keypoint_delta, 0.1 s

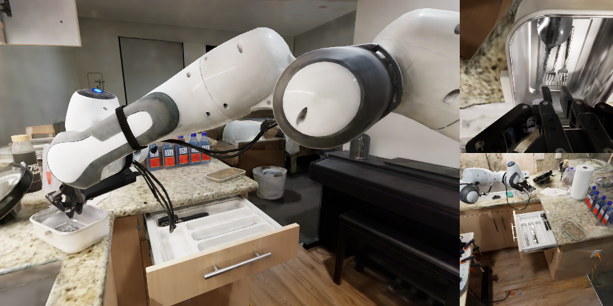R -419 277 543, -44 87 22, -45 0 -89, 14. Camera 344, 0 22 97, 100 2 0

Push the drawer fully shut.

R559464482517511480528511505
